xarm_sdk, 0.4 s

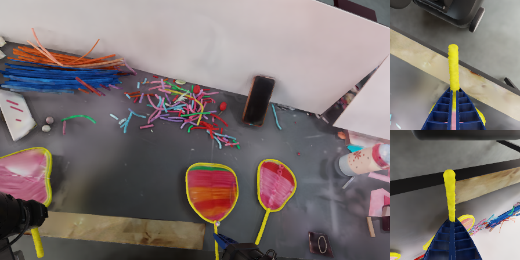R 163 -94 53, 47 38 -80, -9 92 38, 0. L 144 378 75, 0 -26 -97, -43 87 -23, 5. Camera 105 243 865, 40 -27 -88, 7 -95 32
right.set_servo_cartesian([163.4, -93.9, 53.1, 154.4, 27.8, 172.9])
right.set_gripper_position(0)
left.set_servo_cartesian([143.6, 378.4, 74.9, -166.6, -6.5, -155.3])
left.set_gripper_position(42)

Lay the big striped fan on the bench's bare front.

right.set_servo_cartesian([152.5, -111.8, 49.9, 154.9, 27.6, 168.6])
left.set_servo_cartesian([143.4, 378.4, 74.8, -166.6, -6.5, -155.2])
left.set_gripper_position(0)
